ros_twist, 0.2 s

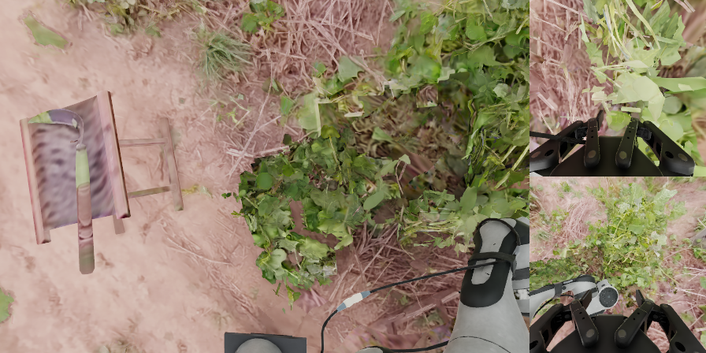R 348 -357 520, 47 -3 -88, 1 -100 4, 90. L 331 -295 38, 0 12 -99, 97 -25 -3, 51. Camera 506 139 1033, 0 16 -99, 0 -99 -16

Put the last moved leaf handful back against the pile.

right_twist: {linear: {x: 0.000, y: 0.000, z: 0.000}, angular: {x: 0.00, y: 0.00, z: 0.00}}
right_gripper: {position: 0.090}
left_twist: {linear: {x: 0.063, y: 0.099, z: 0.005}, angular: {x: 0.14, y: -0.03, z: 0.35}}
left_gripper: {position: 0.051}
